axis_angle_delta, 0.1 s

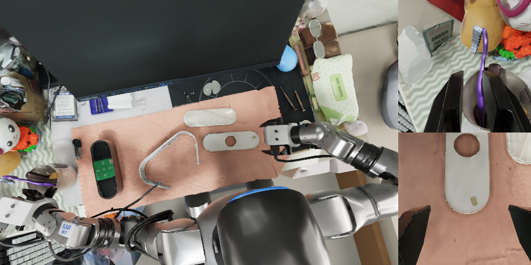R 158 -133 56, 9 57 -82, 99 -15 0, 70. L 153 515 167, 49 75 -45, 80 -59 -10, 17. Camera 162 64 743, 8 -2 -100, -22 -98 0

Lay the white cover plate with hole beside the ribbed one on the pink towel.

right position: 0.1 -0.1 0.1; rotation: -0.73 -0.21 -0.65 0.1; gripper: 6.9
left position: 0.0 0.0 0.0; gripper: 1.7
